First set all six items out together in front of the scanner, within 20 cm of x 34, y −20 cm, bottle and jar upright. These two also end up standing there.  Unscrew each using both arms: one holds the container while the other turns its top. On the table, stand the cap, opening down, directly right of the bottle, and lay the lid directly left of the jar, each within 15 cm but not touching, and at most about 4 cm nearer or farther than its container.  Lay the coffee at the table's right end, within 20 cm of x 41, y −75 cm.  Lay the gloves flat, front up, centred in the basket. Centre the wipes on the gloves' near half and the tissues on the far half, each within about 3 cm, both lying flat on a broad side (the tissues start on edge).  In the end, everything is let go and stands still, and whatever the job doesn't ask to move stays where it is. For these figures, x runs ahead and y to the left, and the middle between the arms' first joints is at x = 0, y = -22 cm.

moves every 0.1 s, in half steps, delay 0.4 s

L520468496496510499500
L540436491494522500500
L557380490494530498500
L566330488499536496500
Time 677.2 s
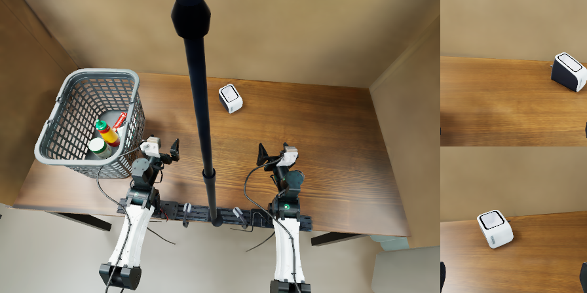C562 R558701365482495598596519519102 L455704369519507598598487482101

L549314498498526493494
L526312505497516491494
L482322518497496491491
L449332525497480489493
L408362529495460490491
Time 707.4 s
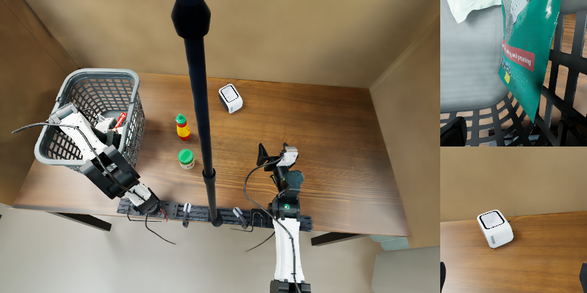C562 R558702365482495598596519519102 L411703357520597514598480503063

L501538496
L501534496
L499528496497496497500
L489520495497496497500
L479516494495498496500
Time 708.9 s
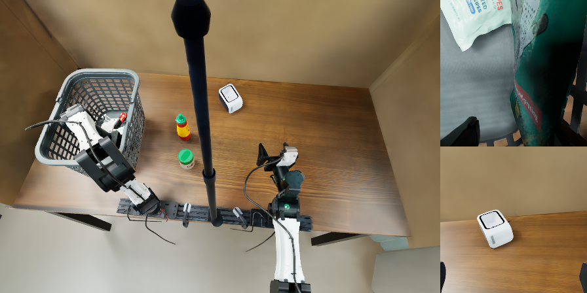C562 R558702365482495598596519519102 L409714366519598512598482497043

L487514531488490507495
L486522519490490505500
L485520508492492506500
L486516506493492504500
L487514502493494504500
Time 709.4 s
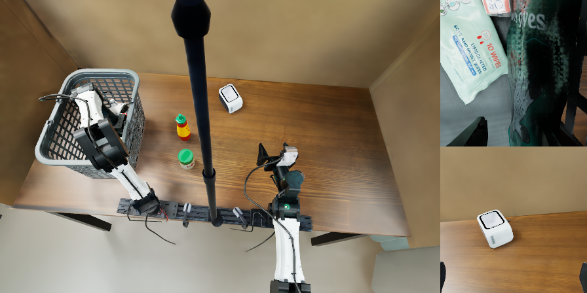C562 R558702365482495598596519519102 L410714383519598503598481498032

L487514502493494504500
L487514500493496504500
L487514500493496504500
L489510503495496503500
L491504503
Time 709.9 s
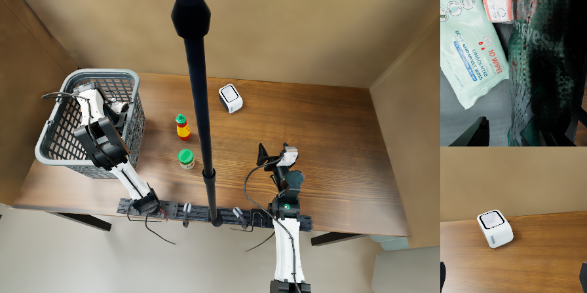C562 R558702365482495598596519519102 L410715384518598503598482500031

L493498504
L494496505
L496496505
L499498504
hold
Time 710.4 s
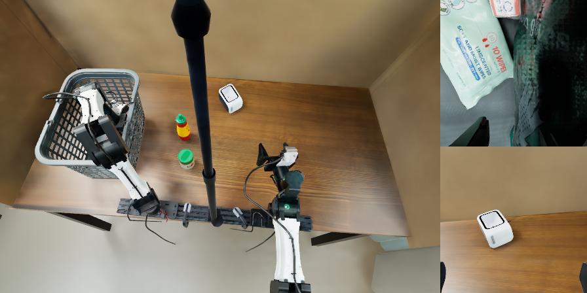C562 R558702365482495598596519519102 L409718384517599499598483502031

hold
hold
L500500500500500500475
L500500500500500500475
L500500500500500500491
hold
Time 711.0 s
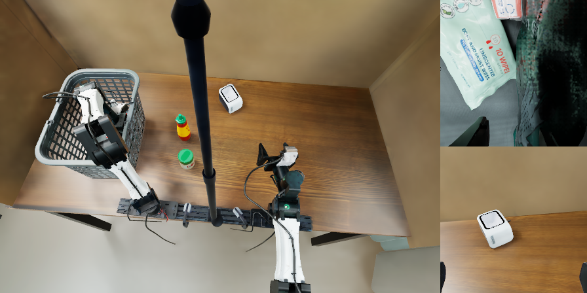C562 R558702365482495598596519519102 L409717384516599500599484503031

hold
hold
L496476486
L490450470
L475412464510496507500
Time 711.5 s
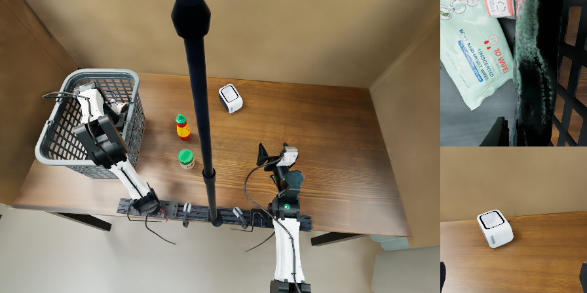C562 R558702365482495598596519519102 L409717384516599500599484503004

L459382461524492518500
L452350471548486535500
L453332482563482548500
L471378485547488537500
L488434484523494519500
L496484486503496505500
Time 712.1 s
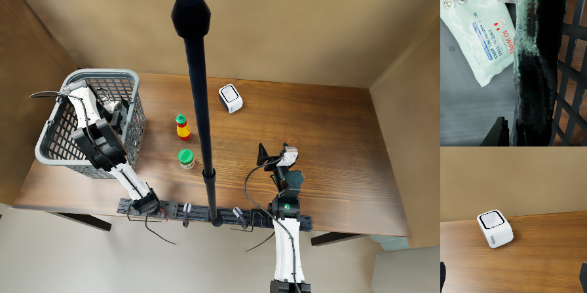C562 R558702365482495598596519519102 L405707381514599505599486507004

L495498490
L494498492
L494498492
L496498493
L498498493
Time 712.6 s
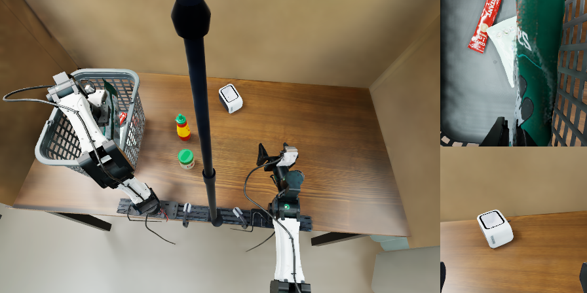C562 R558702365482495598596519519102 L401689379496596529599501510004

L499498496
L501498496
L503498497
L503498497
hold
hold
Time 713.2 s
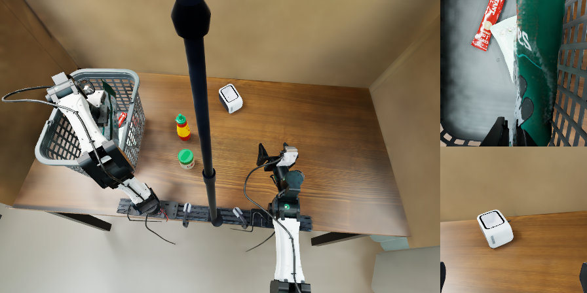C562 R558702365482495598596519519102 L400689378495596528599502512004

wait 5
R531500501500514500500 L496448499524492518500
R562500502500528500500 L490400497547484533500
R590500498500540500500 L500362494565480542500
R600500492500544500500 L512356489569480541500
R603500483500546500500 L526372495569484533500
R600500478500546500500 L537386503567488526500
R599500469500546500500 L556396508568496516500
R596498464500546500500 L564398509572500509500
R594498457500546500500 L577412508572508496500
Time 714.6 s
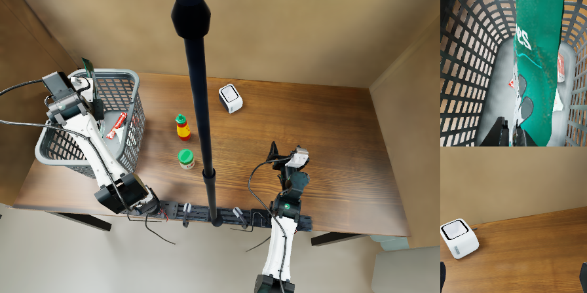C562 R574702365505495600598519496102 L400663377466571562594521527004

R589498451500546500500 L587424509570516487500
R577498450500540500500 L600456515564528473500
R566498453501536498500 L608480522557538463500
R540498470501522498500 L617520526540548449500
R516498488500510500500 L627542529528554441500
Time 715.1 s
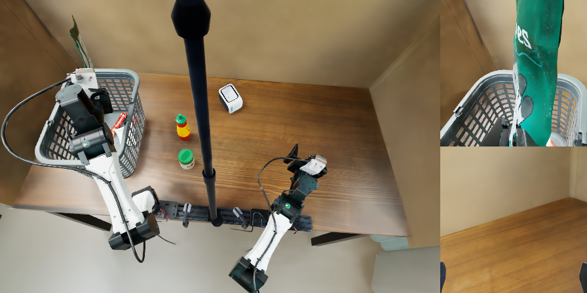C562 R596702358539496592591519462102 L415634376461517590592517536004

R506498495 L632576533510558436500
R503498497 L633590531500560435500
R502498499 L630604526489556438500
R502498499 L629610523480554440500
R502498499 L628616519473550444500
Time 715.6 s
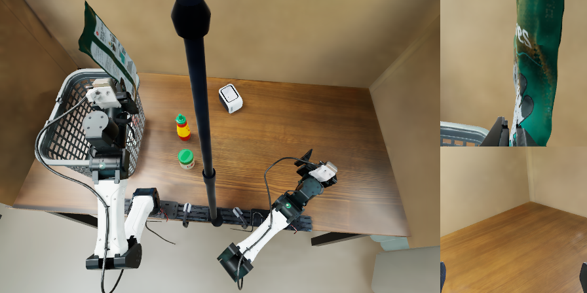C562 R606702351555496583582519446102 L440628374493483598599484504004

L625618514467548449500
L625624508462544453500
L624632505456540458500
L621638498453536461500
L619638491452534465500
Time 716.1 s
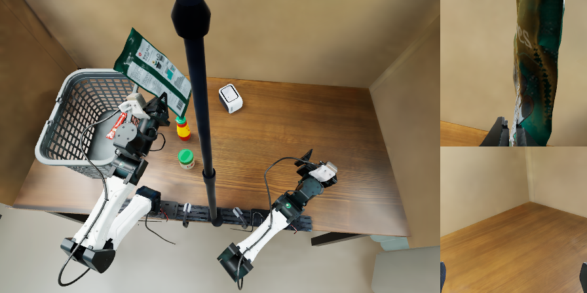C562 R606702351556496583582519446102 L468646375530485594577445467004

L614640482448530470500
L611642477447526474500
L605646469444522477500
L601642463446520480500
L595646455444516484500
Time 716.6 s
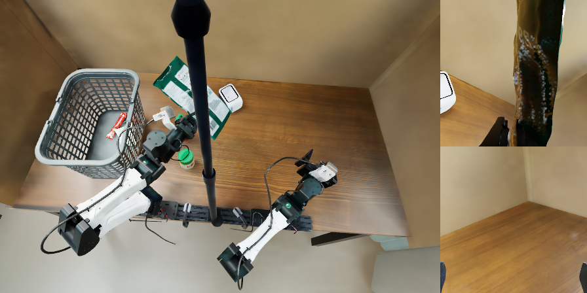C562 R607702350556496582581519445102 L489667374552498586553422466004

L592648450443514487500
L586650442443512489500
L581650438444510492500
L573648436447506495500
L567646436449504497500
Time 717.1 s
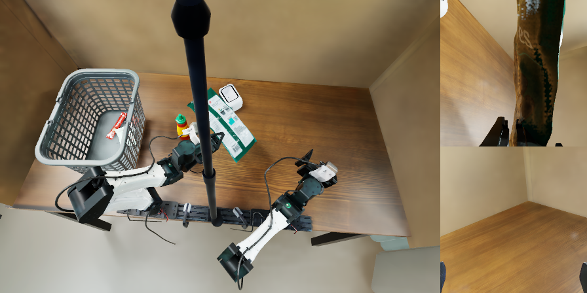C562 R607702350556496582581519445102 L510693369567517573537408487004

L549624448459500498500
L539600459469498499500
L527570479482496497500
L519558491492496498500
L509548498
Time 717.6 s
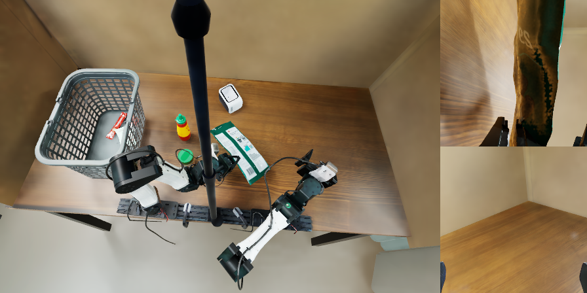C562 R607702350556496582581519445102 L526721358573537557534407516004

L505544497
L506530495
L506522495
L506514495
L506512495
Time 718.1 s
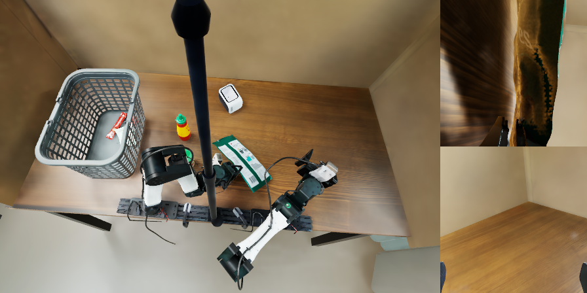C562 R607702350556496582581519445102 L529734355573541554532409527004

L506512495
L506512495
L504510495
L501510496
L499510496
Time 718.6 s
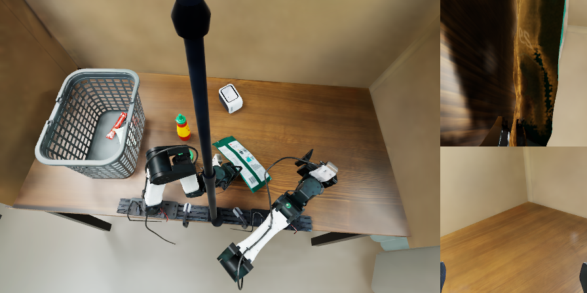C562 R607702350556496582581519445102 L529736355573542555532409527004

L499508498
L499508498
L499506498
L499506498
L499506498
